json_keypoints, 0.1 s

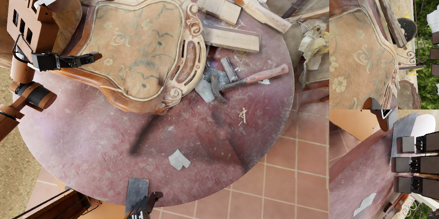R 260 -112 14, 19 45 -87, -45 -75 -48, 26, tips -135 -56 128, -128 -88 118, -102 -113 122, -81 -139 110. L 402 435 190, 55 4 -83, 53 75 39, 121, tips -132 38 143, -216 178 107, -191 209 105, -161 233 94. Camera 433 63 565, 11 18 -98, 87 -50 1
{"right": {"points": [238.2, -166.0, 119.4, 270.7, -94.8, 25.5, 250.2, -129.5, 3.4], "thumb": [-135.0, -56.1, 127.8], "index": [-128.0, -88.0, 118.0], "middle": [-101.6, -113.4, 122.3], "ring": [-80.9, -139.5, 109.5]}, "left": {"points": [335.3, 430.4, 289.8, 439.1, 488.4, 217.5, 364.0, 382.6, 162.3], "thumb": [-131.5, 37.6, 143.2], "index": [-216.4, 177.9, 106.5], "middle": [-191.1, 208.5, 105.3], "ring": [-161.2, 232.5, 93.7]}}

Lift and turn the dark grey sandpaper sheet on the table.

{"right": {"points": [238.9, -168.6, 118.9, 272.8, -92.3, 28.3, 247.9, -134.3, 0.9], "thumb": [-134.8, -55.1, 128.9], "index": [-136.1, -95.7, 124.2], "middle": [-110.6, -121.8, 125.9], "ring": [-89.8, -148.2, 112.9]}, "left": {"points": [335.4, 430.3, 290.0, 439.2, 488.4, 217.8, 364.2, 382.6, 162.5], "thumb": [-131.5, 37.5, 143.2], "index": [-215.8, 177.5, 107.2], "middle": [-190.7, 208.3, 105.6], "ring": [-160.4, 231.9, 94.4]}}
